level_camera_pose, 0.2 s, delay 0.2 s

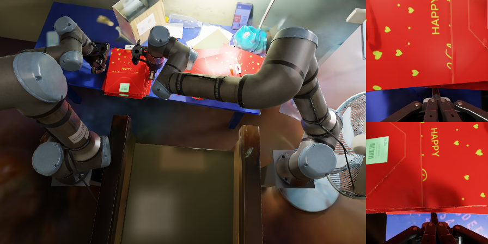R -149 1061 586, -20 98 3, 15 0 99, 0. L -379 1076 621, 20 98 -3, -15 0 -99, 0. Camera 1258, 0 95 31, 100 0 0
R463765397480598503515500599000 L405769405520598497485500401000

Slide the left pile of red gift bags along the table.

R455765391481598507534500594000 L401769411520598493465500406000
